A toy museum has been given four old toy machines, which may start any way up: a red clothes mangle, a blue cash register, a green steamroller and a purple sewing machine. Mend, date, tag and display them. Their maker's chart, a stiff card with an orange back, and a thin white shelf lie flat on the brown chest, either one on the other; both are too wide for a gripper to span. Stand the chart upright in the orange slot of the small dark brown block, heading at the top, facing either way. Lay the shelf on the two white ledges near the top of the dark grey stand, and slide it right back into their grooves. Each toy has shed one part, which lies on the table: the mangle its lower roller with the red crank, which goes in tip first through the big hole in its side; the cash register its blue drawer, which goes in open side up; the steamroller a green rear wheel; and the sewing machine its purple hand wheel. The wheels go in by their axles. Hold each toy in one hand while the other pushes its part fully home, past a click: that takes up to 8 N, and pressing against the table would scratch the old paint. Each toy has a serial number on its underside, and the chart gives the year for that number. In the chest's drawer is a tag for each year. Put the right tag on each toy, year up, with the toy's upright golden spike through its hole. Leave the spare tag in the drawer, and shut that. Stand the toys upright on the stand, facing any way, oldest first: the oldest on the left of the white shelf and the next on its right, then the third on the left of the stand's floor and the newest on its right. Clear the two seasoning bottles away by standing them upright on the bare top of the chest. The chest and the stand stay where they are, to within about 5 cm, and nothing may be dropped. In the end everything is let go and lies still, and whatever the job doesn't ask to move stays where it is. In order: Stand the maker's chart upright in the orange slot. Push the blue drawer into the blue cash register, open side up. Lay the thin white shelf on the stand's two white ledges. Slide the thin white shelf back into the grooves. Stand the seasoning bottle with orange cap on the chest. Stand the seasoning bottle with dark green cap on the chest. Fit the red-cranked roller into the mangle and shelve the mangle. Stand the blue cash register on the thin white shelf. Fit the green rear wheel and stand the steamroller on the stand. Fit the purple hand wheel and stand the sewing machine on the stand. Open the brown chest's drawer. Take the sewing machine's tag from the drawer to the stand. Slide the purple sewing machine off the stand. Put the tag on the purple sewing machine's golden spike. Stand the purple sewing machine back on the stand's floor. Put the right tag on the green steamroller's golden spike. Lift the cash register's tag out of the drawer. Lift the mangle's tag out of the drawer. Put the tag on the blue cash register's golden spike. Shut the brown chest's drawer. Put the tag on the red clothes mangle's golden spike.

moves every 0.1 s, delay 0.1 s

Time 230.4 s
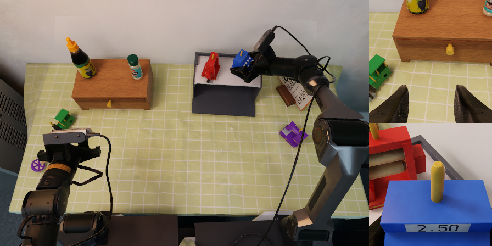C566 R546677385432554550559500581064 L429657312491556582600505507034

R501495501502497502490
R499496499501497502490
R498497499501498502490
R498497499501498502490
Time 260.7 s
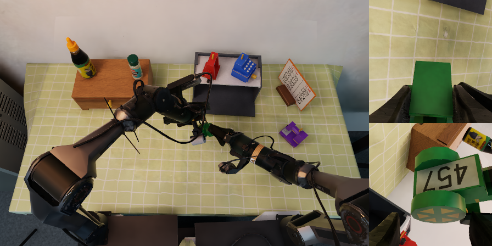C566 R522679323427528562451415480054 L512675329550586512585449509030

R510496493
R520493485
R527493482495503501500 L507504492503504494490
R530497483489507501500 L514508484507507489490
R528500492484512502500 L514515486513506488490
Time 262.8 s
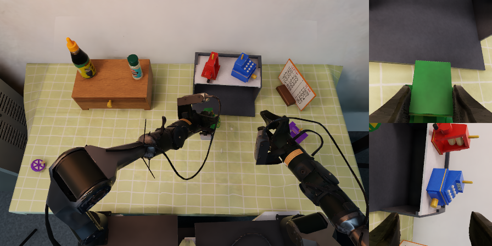C566 R556663324471540587496409540054 L520690340549566557585449486030

R529486498496521514500 L504508514515495506490
R530487497496521515500 L503506513513496505490
R531489497497521516500 L501502509508497503490
R530492497497521516500 L502498510511497503490
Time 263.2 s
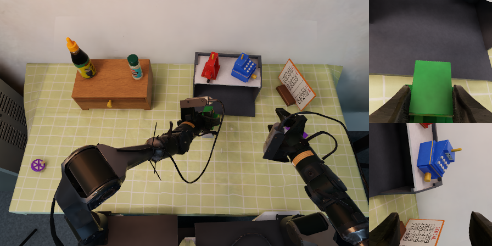C566 R564658324483538591517410541054 L521693343544562565587454484030

R529493497497520517500 L504498514517495506490
R528496497496520517500 L505496518521493509490
R527497496497519516500 L505494521523492510490
R526499495496519517500 L503492516516495507490
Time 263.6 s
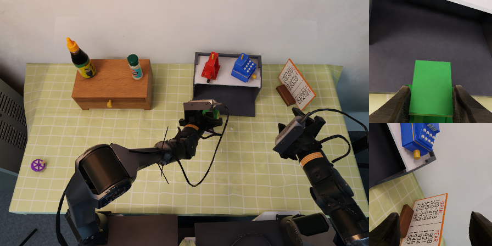C566 R572655323494538592542417537054 L522694347537554576591463483030

R525500494496519517500 L502493509510497504490
R524501493496518518500 L502493513509496507490
R523503492496518519500 L503492520511492512490
R520504490495517520500 L502493517509494511490
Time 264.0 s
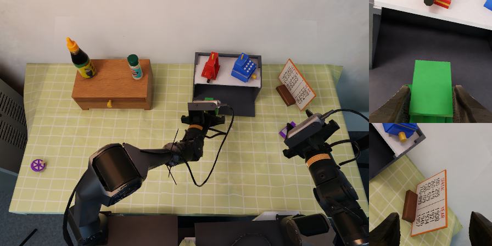C566 R579654322504540591563428529054 L522693352529547583594471484030

R517505490495516520500 L500495510506496507490
R514505489495515520500 L501498514503495509490
R512506488495515520500 L502500522503492514490
R509507488495514520500 L502501530502492515490
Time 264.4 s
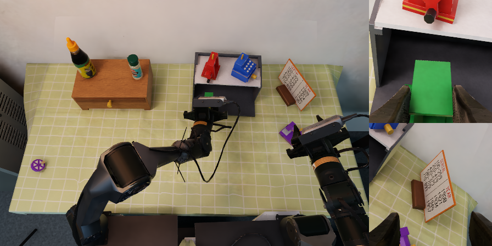C566 R584655319510545589581445519054 L523693357518545587598481489030

R507506489495512519500 L500502530501494512490
R506505490496509515500 L500502526500497508490
R503505490496509516500 L498500517501498505490
R501505489496509518500 L497498510501499503490
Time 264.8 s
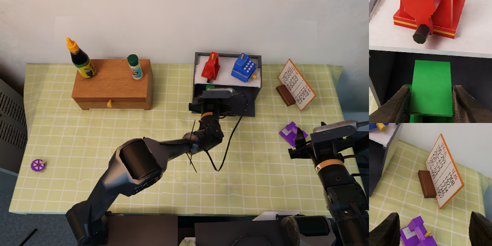C566 R586656316511550586592463509054 L524694364508547588600493495030

R499505489496509518500 L499498509
R498504491497507516500 L500497512
R498503492497506512500 L500497514
R499502493498505510500 L501498514
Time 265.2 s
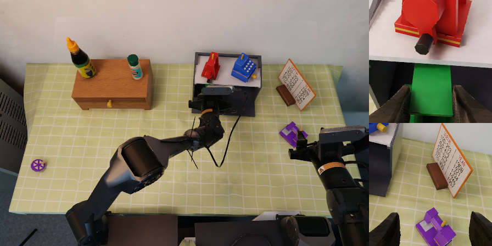C566 R586657313509554584598480502054 L524694367506547588600494496030

R499502494498504508500 L501499512
R496502494498504510500 L502499508
R494502493497505513500 L502499505
R494502492497505514500 L502498503
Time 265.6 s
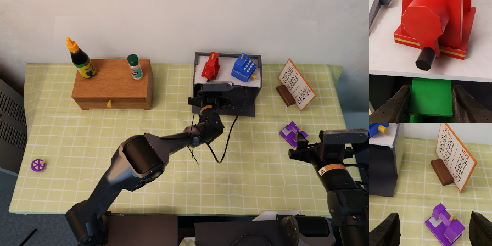C566 R585657312508555583599490497054 L524695370506547588600495496030

R496502494498503510500 L502498502
R497502496498501505500 L502498503
R499502497 L502498503
R500501497 L501498502
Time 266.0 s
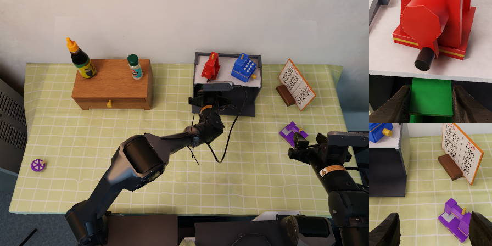C566 R584658311505557582600501494054 L524695370506547588600494496030

R500501498 L500498502
R500501498 L501498501
R500501498
hold
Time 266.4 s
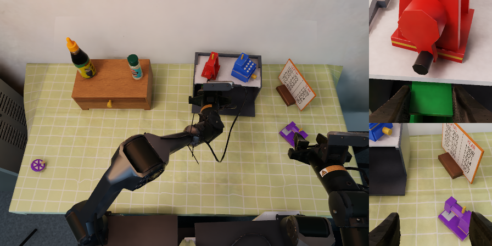C566 R584658310505557582600501494054 L524694371506547588600495496030

hold
hold
hold
L500504499
L501508499
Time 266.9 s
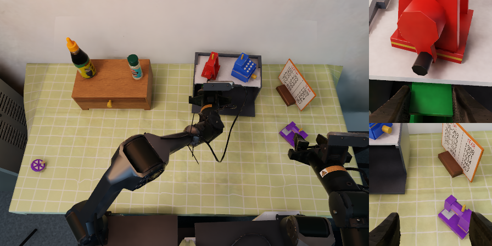C566 R584658310505558582600501494054 L524694371507547588600495495030

L501510498
L500512497
L500509497
L499510498
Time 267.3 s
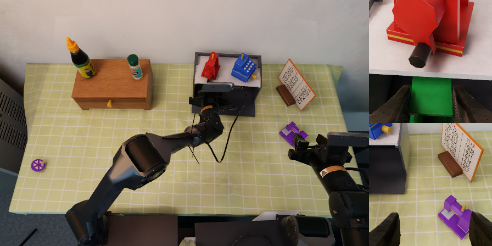C566 R584658310505558582600501494054 L524696371507546588600495495030

L498511497
L498511498
L498508497
L497506497
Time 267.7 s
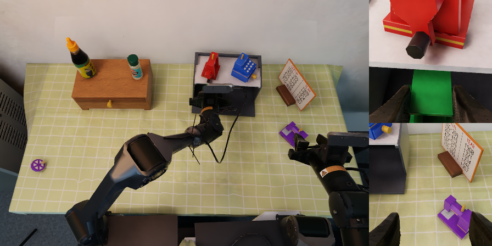C566 R584658310505558582600501494054 L525698371507546588600494495030

L497504498
L497504498
L497504497500499501522
L497504498500499501522
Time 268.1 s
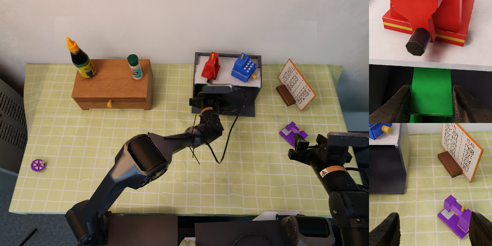C566 R584658310505558582600501494054 L524699371507546588600494495032

L498503498500499501518
L499504498
L500504497
L500504497
